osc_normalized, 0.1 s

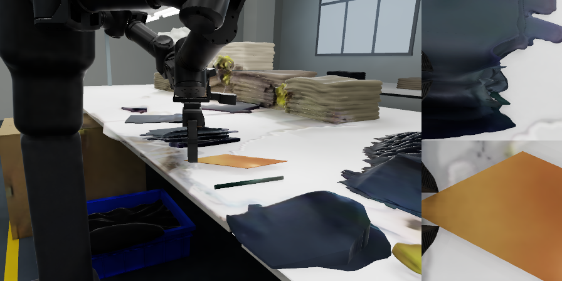R 324 -158 27, 0 -1 -100, -42 -91 1, 36. L 484 103 61, 34 0 -94, 0 -100 1, 10. Camera -81 -972 300, 48 84 -24, 87 -49 1

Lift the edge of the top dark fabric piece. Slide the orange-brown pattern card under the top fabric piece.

[0.004, 0.004, 0.041, 0.000, 0.000, 0.000, 1.00, 0.003, 0.021, 0.029, 0.000, 0.000, 0.000, 1.00]
